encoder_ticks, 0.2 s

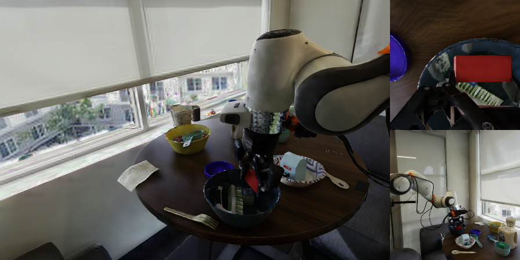R joints 15 6 8 -118 -9 130 -42, 560 213 62, 16 -5 -99, -93 32 -17, 62. Camera 298 622 412, 69 -62 -38, -69 -72 -8
2218,2111,2140,710,1940,3528,1575,62

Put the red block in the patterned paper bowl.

2207,2066,2130,767,1940,3382,1522,22
